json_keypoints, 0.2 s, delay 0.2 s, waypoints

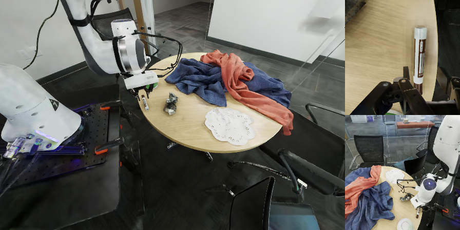R 320 158 47, 0 1 -100, -100 -8 0, 44. Camera 343 -359 507, 17 60 -78, 96 -28 -1
{"arm": {"points": [320.3, 157.6, 167.1, 352.3, 161.2, 47.1, 288.2, 155.8, 47.1]}}

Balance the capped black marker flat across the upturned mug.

{"arm": {"points": [320.4, 156.9, 143.4, 352.1, 160.0, 23.4, 288.5, 154.5, 23.4]}}
